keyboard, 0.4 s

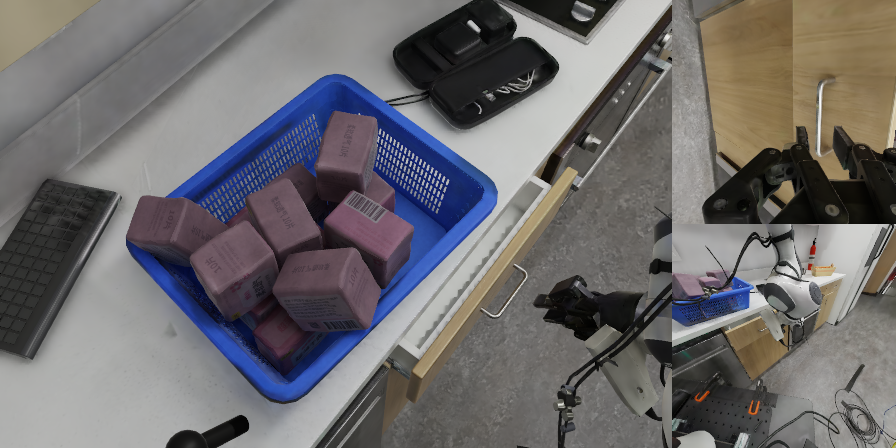R 288 919 366, -55 72 41, -55 -69 47, 25. Camera 851, -4 87 50, 100 4 0

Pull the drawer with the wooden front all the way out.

> a3 f5 w3 x1
